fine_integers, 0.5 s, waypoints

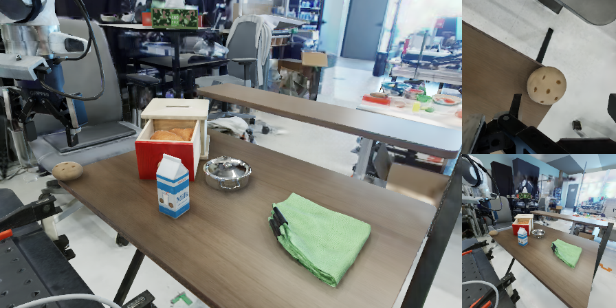R 408 301 78, -2 0 -100, -56 83 1, 88. Camera 251 -339 321, 66 63 -41, 71 -71 4
40848,30057,7770,9066,-29903,-125,8763

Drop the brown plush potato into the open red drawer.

42136,29214,3612,9018,-30050,-28,8762
